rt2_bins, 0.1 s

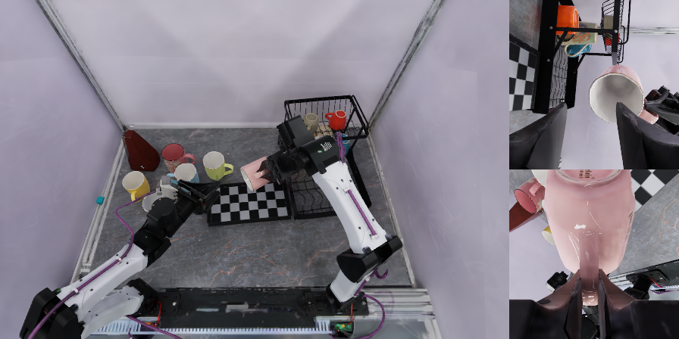R 316 -67 312, 38 35 -85, -74 -44 -51, 14. L 301 82 238, 86 -49 -16, 11 -13 98, 48. Camera -94 -40 981, 53 0 -85, 0 -100 0

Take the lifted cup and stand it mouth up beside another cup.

0 128 128 128 128 128 128 255 128 125 127 126 127 128 114
